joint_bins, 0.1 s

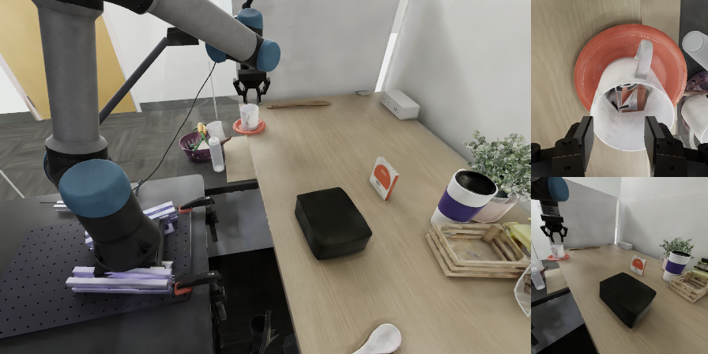R joints -146 -70 102 -130 -81 -227, 406 487 129, 2 20 -98, -99 14 1, 37. Camera 253 -451 577, 16 73 -67, 98 -22 0

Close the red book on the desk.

124 129 126 130 127 140 111
